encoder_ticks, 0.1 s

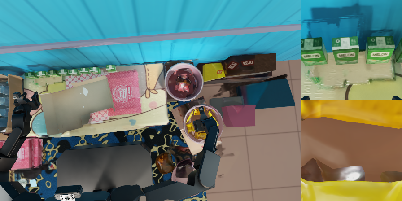R joints -18 68 38 -49 -65 34 57, 290 -639 19, -1 0 -100, 18 -98 0, 76. L joints 33 -50 -43 102 54 35 -40, 534 324 201, 82 0 -57, -1 -100 -1, 59. Camera 342 -328 1377, 9 0 -100, -8 -100 -1
1841,2823,2478,1487,1314,2440,2696,76,2426,1479,1558,3204,2667,2448,1592,59

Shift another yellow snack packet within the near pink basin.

1835,2820,2477,1490,1318,2441,2692,78,2426,1479,1558,3204,2667,2448,1592,60
